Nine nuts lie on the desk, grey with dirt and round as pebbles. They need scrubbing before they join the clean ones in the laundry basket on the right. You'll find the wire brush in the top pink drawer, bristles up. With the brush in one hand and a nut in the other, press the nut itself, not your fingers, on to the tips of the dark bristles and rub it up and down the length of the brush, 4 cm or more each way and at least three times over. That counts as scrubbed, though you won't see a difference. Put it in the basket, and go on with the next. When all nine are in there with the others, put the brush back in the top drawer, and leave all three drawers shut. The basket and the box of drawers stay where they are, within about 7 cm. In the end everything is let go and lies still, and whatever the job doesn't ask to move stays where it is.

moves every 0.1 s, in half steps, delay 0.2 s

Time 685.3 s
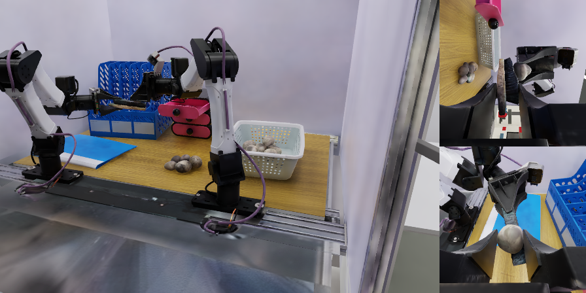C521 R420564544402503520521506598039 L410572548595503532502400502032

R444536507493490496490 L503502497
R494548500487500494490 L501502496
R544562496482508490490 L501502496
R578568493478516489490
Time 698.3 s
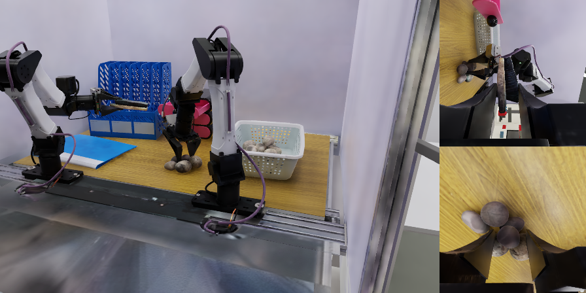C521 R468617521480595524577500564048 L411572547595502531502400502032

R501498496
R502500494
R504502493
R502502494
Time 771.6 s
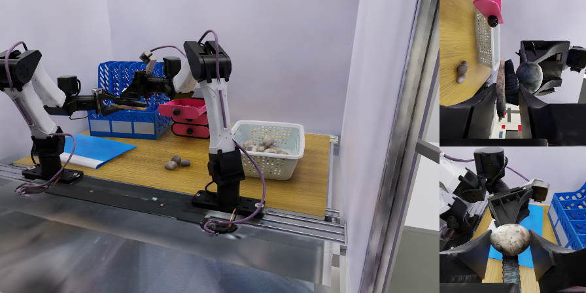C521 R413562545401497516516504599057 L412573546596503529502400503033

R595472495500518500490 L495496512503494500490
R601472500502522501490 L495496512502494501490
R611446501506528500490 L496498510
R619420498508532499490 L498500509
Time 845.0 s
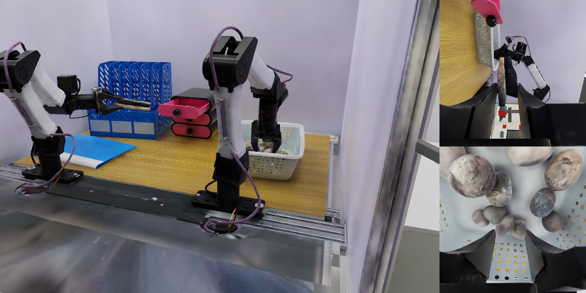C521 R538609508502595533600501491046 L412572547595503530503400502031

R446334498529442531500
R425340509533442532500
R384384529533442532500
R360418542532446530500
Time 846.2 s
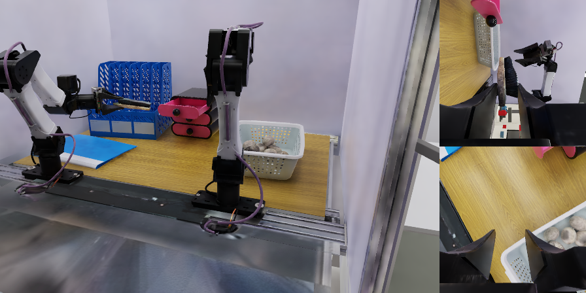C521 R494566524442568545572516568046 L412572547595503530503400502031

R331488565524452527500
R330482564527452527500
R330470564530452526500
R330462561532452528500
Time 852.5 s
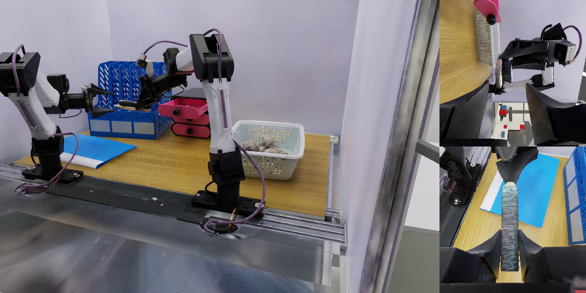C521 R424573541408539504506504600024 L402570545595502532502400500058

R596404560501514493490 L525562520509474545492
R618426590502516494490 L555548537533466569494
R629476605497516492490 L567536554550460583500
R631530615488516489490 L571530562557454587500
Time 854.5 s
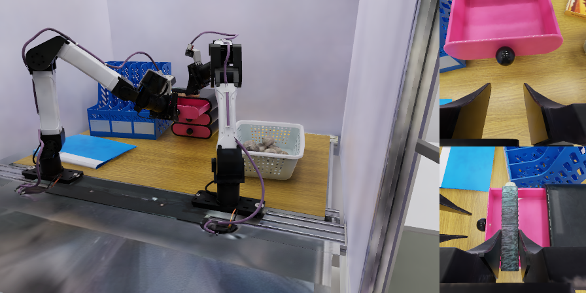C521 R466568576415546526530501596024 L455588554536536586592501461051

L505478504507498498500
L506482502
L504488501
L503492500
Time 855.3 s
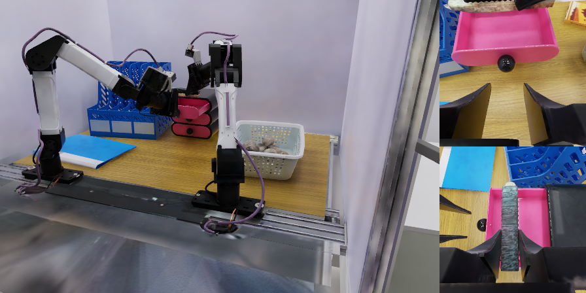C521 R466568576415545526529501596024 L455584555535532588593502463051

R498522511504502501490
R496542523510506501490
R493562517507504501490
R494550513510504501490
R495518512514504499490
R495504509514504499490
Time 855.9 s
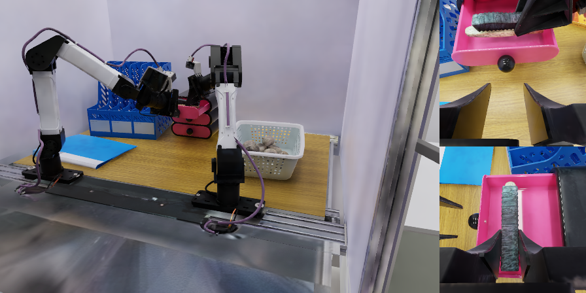C521 R466581576415546524530506595024 L455584555535532588593502463051

R493488508511502499490
R496490505507502498490
R495492503
R496496502
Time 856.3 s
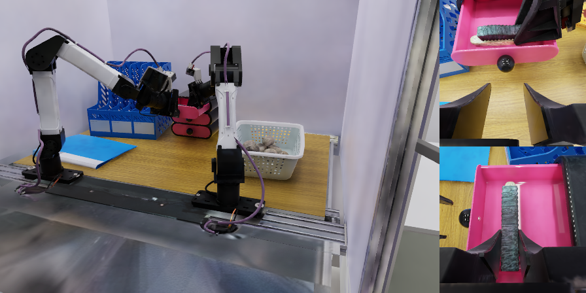C521 R466585576414545525530503595024 L455584555535532588593502463051

R497496500
R497496500
R497494497500504497517
R497494497500504497517
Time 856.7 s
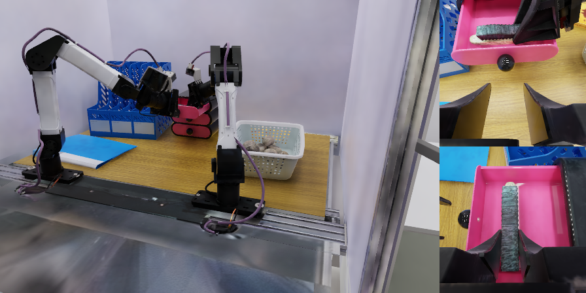C521 R466585577414544526530502595024 L455584555535532588593502463051

R497494497500504497516
R497488500
R502488501
R503486503
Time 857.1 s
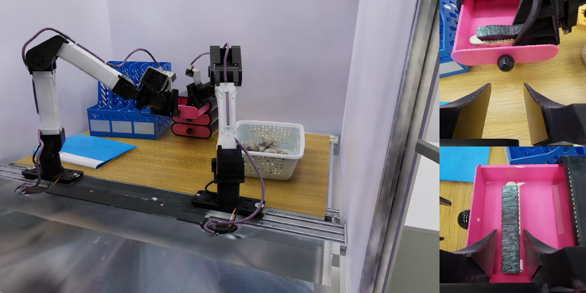C521 R465587576414544525530503595039 L455584555535532588593502463051

R505488504
R505460494494504498500
R505436483483504498500
R516386509486520501500
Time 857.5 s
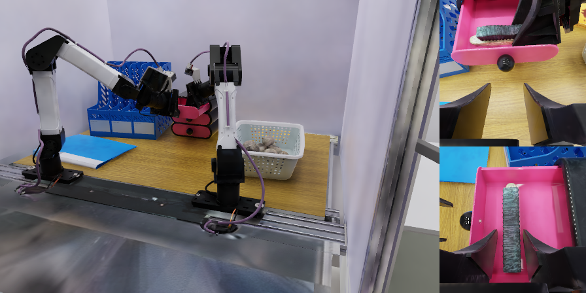C521 R465585576415545527531502595039 L455584555535532588593502463051

R527346539492534503500
R559384573491566511540
R587430595487592515540
R613504596473608519532
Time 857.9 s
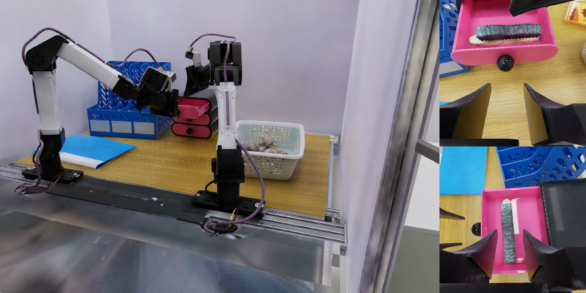C521 R466566580417544535540501592045 L455584555535532588593502463051

R629532605470616519506
R628532606475616523500
R620520603479616527500
R599516597483608538500
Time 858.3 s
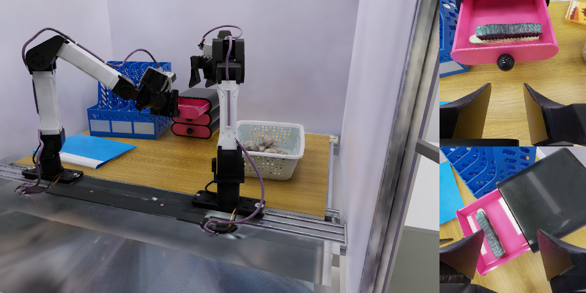C521 R479563590438546563576515564083 L455584555535532588593502463051

R584526595485600551500
R565548584485586553500
R555570577485574553500
R541586560483552538500
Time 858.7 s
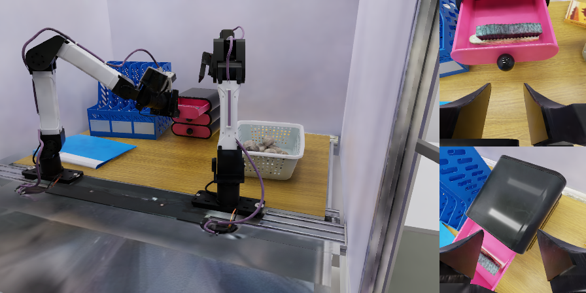C521 R489562599463545581592530525083 L455584555535532588593502463051

R533586545485536524500
R526568534489522512500
R523552528495514506500
R520544526497510500500
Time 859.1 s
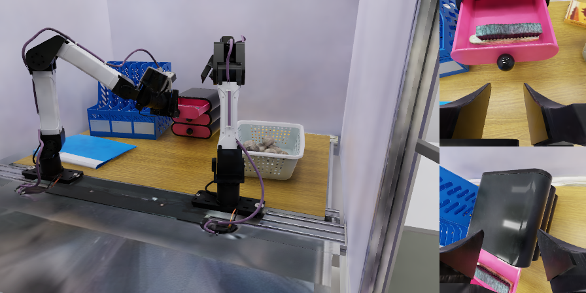C521 R492567605477544586587550498083 L455584555535532588593502463051

R521546524498508499500
R520548523497506497500
R518548521497506497500
R518544519496504499500
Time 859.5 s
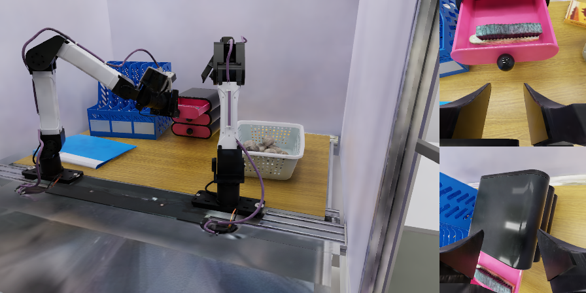C521 R493567606479544587585552494083 L455584555535532588593502463051

R515534513
R512514505
R504494501
R497486500
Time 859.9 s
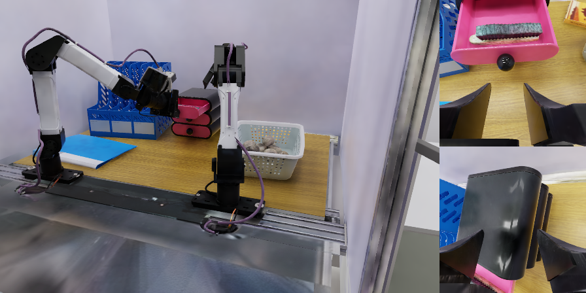C521 R495575608481547586585552491083 L455584555535532588593502463051

R496488499
R494488498
R495490496
R495490496
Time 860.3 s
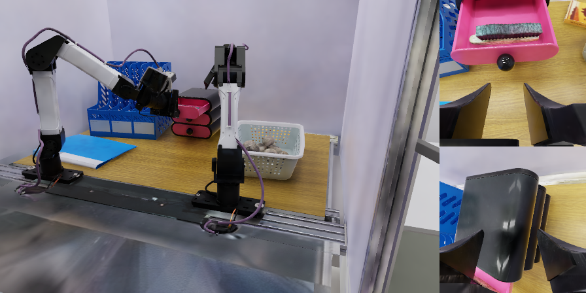C521 R496575609482546587585552490083 L455584555535532588593502463051

R495490496
R497490497
R497490497
R497490497
R497492497
R497492497
R497492497
R498492499
R500492497
R501492498
R500496500504500498500
R499500504505500497500
R497512503
R499522504
R502530501501500498500
R504528501
R505530497497502497500 L507500517
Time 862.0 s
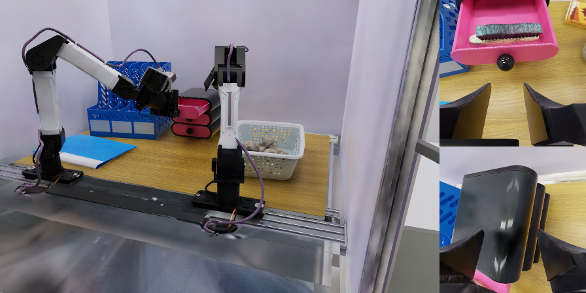C521 R496576608482546587585552491083 L455584555535532588593502463051

R505540491491502495500 L516502533498498499500
R507566480480500493500 L524504555
R511600467468502491500 L533504574500496500500
R515640447454502486500 L538494584
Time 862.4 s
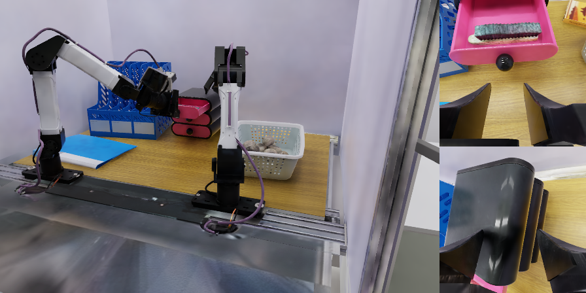C521 R496580608481547586585552490083 L456585556535533588593502462051

R518680428439500484500 L542484582
R520706416432500483500 L541480578
R521728406425500482500 L539480580
R518726407425500482500 L540482582
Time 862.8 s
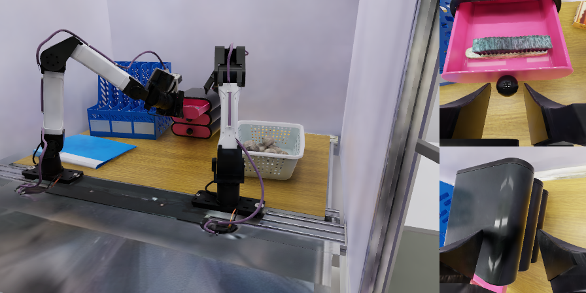C521 R496580608482547586585552490084 L459588566532534588594503465051

R518726407424500484500 L538482584503502497500
R518724407424500484500 L538482584
R521726406424500484500 L537484583
R518726407424500484500 L534486583
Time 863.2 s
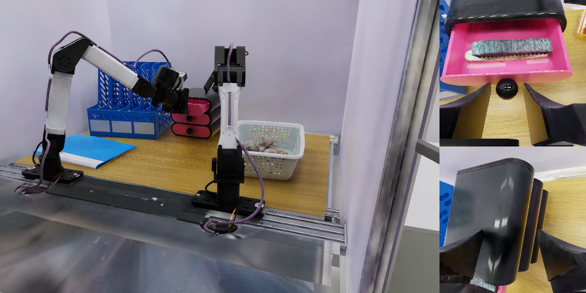C521 R496580608482547587585552490084 L462588576532535588594503465051

R518726407424500484500 L531488583
R512728401421496484500 L528488578
R509730396420494486500 L526488571
R504732392418492487500 L521492558500500500500
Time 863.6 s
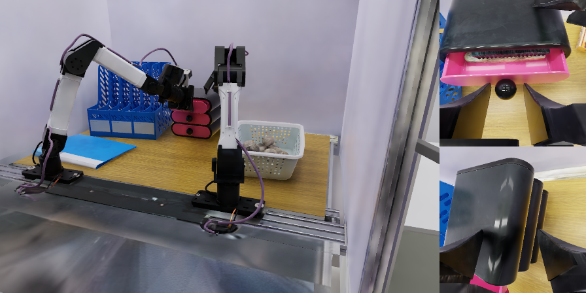C521 R496580608482547587585552490084 L467587588532533589594502465051

R500732388416492487500 L516494551
R498734387416490487500 L511496542
R494734386416490487500 L508494536
R495734387416490487500 L508492536
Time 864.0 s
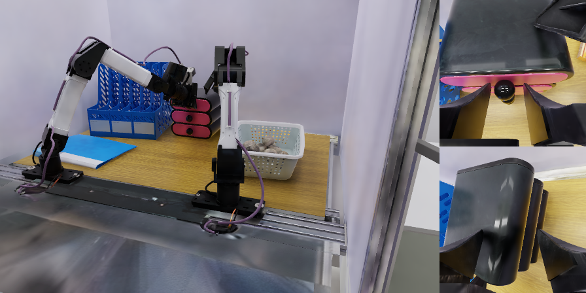C521 R496580608482547587585552490084 L469586595532534588594502465051

R495734387416490487500 L507492538
R505726400421494487500 L492488506504496495500
R514718414428498485500 L477484475504492495500
R511662445451500489500 L466466444504494495500
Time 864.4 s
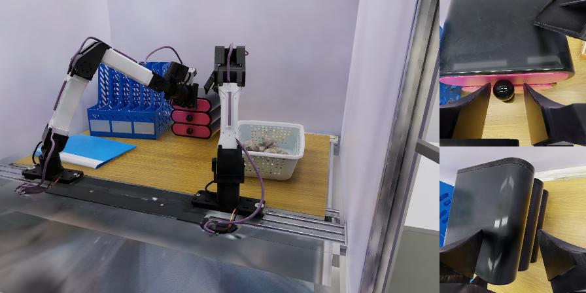C521 R496580608482547587585551490084 L469587595532536588594504465051

R508604478471500493500 L458438418503494497500
R505558491484500497500 L477402426506498490500
R500514503497500500500 L488394444508498485500
R497492497 L486432477506496490500
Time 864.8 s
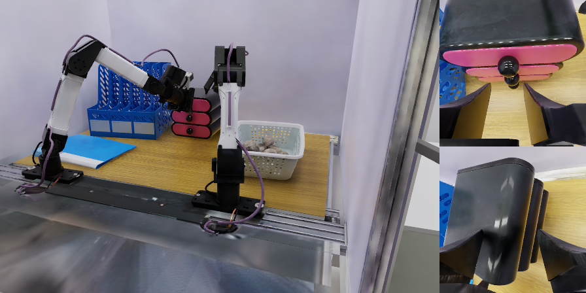C521 R496580608482546587585551490085 L465587586531538587593506465051

R497470495493498499500 L481480494501494498500
R501440490493498499500 L480508504499492504500
R505410488 L483508504497494503500
R526408470501496498500 L488502505499494502500
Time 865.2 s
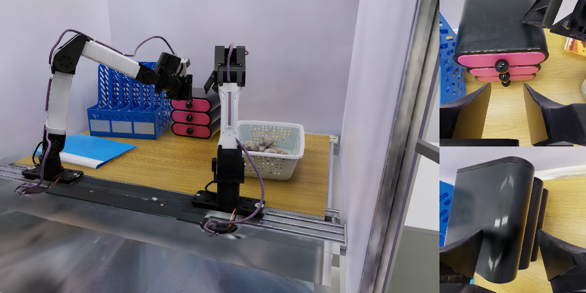C521 R496580607482548586585551489084 L466575580535531588593501463051

R545416449 L490502505
R550436446500498497500 L490500505
R552452455501500498500 L493498505
R532486472 L496496505
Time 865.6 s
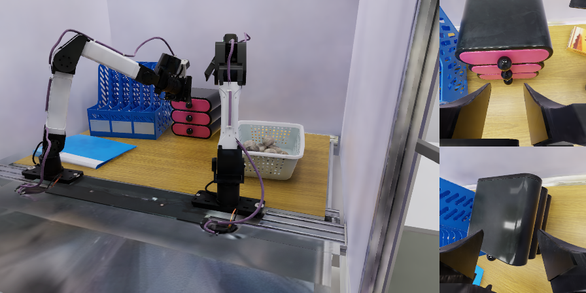C521 R498563604482546587585552491084 L465577580533533589593502464051

R510518485493496499500 L497496503
R498538496490494499500 L497496503
R497540497490496499500 L499496502
R498538499491496498500 L502496501
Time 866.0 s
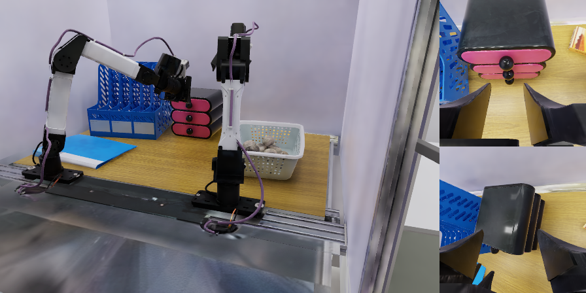C521 R504554600484542589585552491084 L464577581532533589594502465051

R500536500491496498500 L503496500
R500530500493496499500 L501496498
R500522503496498499500 L503496500
R502520504 L501496498
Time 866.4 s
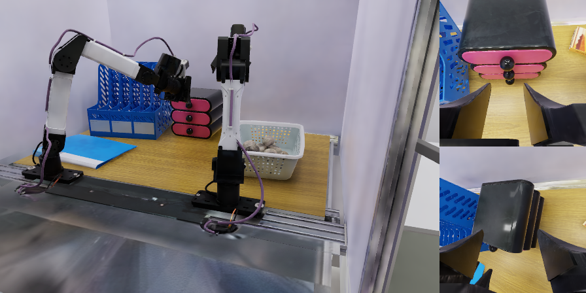C521 R504556599483544588585552491084 L464577581532533589594502466051

R502520504 L501496498
R502518504 L501496498
R502516504 L503496500
R503512505 L503496500
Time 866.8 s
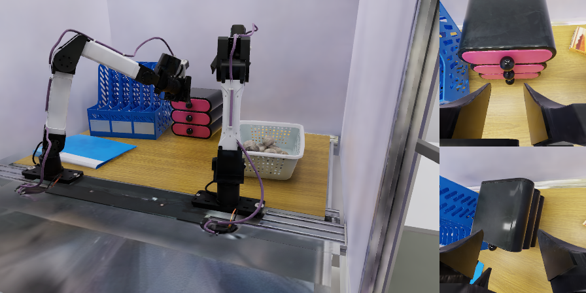C521 R504557599482544588586551492084 L464577581532533589594502466051

R502508504 L503496500
L501496498
L503496500
R502494501 L501496498
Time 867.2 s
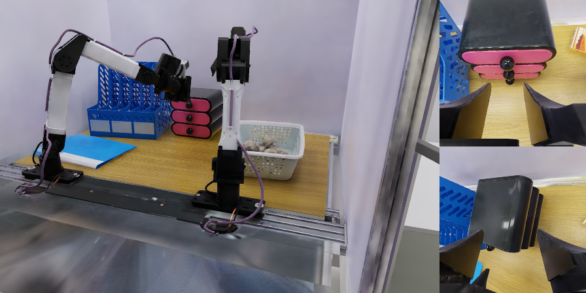C521 R504559600482546587586551491084 L464577581532533589594502466051

R502496501
R502496501 L501496498
R502496501
R502496501
R502496501
R502496501
R502496501
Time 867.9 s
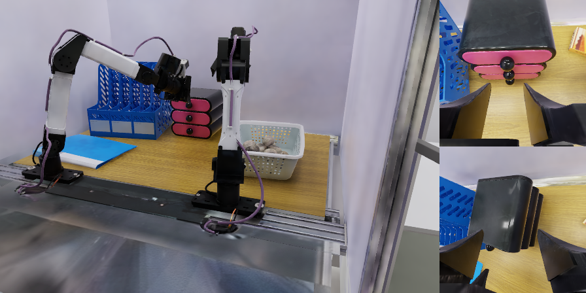C521 R504559600482546587586551491084 L464576581532533589594502466051

R502496501
R502496501
hold
hold
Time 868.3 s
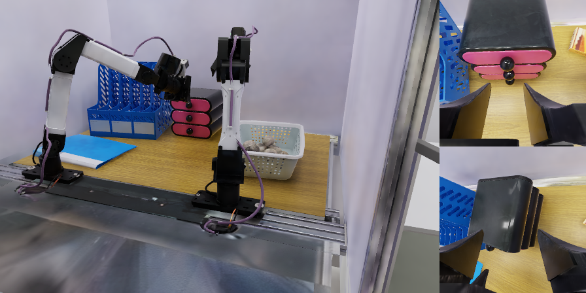C521 R504559600482546587586551491084 L464576581532533589594502466051

hold
hold
hold
hold
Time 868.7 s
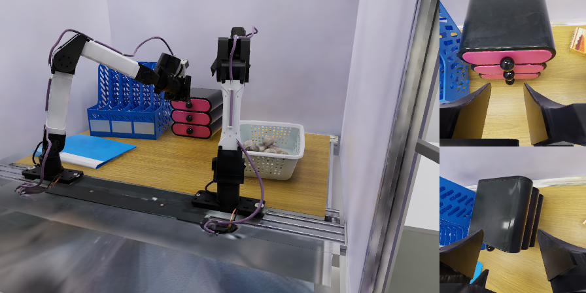C521 R504559600482545587586551491084 L464576581532533589594502466051

hold
hold
hold
hold
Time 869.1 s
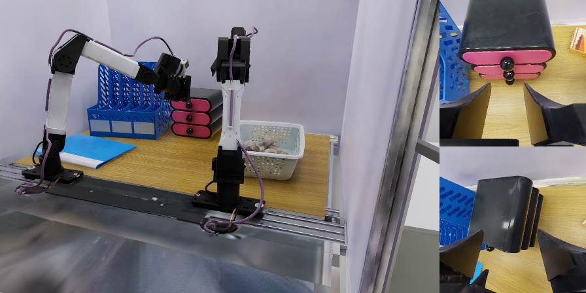C521 R504559600482545587586551491084 L464576581532533589594502466051

done
